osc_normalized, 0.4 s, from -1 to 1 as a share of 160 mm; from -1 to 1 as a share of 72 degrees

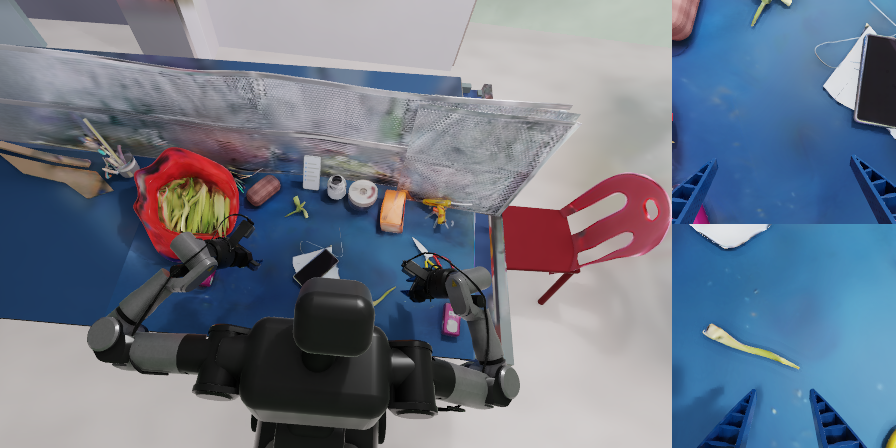R 313 -265 100, 21 46 -86, 90 -43 -1, 41. L 356 274 181, 46 -26 -85, -48 -88 1, 101. Camera -110 -35 1319, 47 2 -88, 8 -100 2

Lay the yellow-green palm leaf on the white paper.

[-0.078, 0.234, -0.111, -0.230, 0.007, 0.497, 0.20, 0.078, -0.668, -0.327, 0.124, 0.197, -0.079, -1.00]
